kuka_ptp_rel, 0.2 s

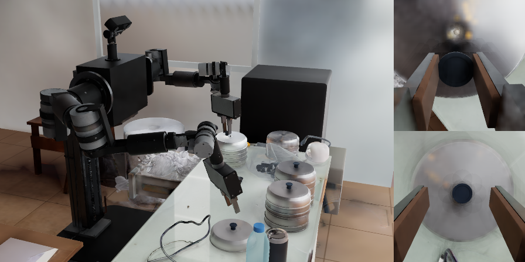R joints -3 51 15 -52 91 82 -33, 698 -500 127, 23 24 -94, 71 -71 0, 44. L joints -5 102 147 66 104 126 -136, 509 89 161, 5 9 -99, 88 -47 0, 23. Camera 1021 -1742 852, -32 88 -34, 94 34 0

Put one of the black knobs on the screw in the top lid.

R: GRIP(44.0)
L: PTP_REL {A1 0.22, A2 0.06, A3 0.12, A4 -0.06, A5 0.24, A6 -0.17, A7 0.11}
L: GRIP(0.0)
